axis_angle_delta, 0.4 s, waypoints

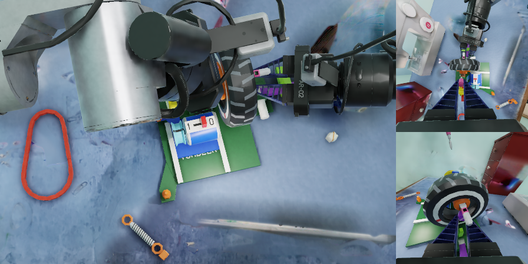R 460 -112 93, 9 97 -23, 99 -5 15, 18. L 416 -42 255, 33 -41 -85, -94 -25 -25, 13. Camera 155 -2 858, 27 -3 -96, -1 -100 3

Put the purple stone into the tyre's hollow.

right position: -0.1 2.1 -0.7; rotation: 0.10 0.34 0.93 0.3; gripper: 0.0
left position: 0.0 0.0 0.0; gripper: 0.0
